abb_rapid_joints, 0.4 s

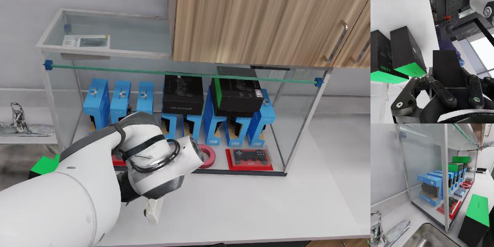R joints -26 -24 -16 -148 28 89 -118, 274 -59 199, -4 76 -65, -93 20 29, 60. Camera -122 -204 923, 69 -14 -71, -10 -99 10
MoveAbsJ [-26.3,-24.1,-16.0,-147.6,28.5,88.7,-118.2], vmax, fine, tool0;
g_MoveTo 59.6;

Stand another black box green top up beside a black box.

MoveAbsJ [-24.9,-30.0,-12.8,-157.4,23.9,104.4,-127.1], vmax, fine, tool0;
g_MoveTo 19.9;
